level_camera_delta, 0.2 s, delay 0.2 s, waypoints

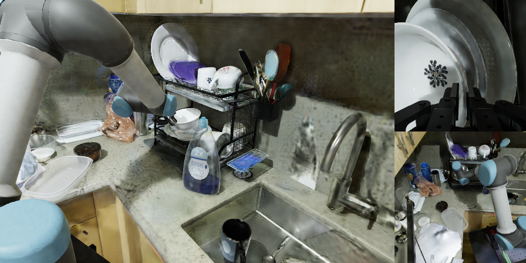R -95 411 1022, 51 79 34, -67 61 -42, 7. Camera 552, 1 41 91, 100 -3 0

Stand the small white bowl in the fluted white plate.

R483511526500500500493
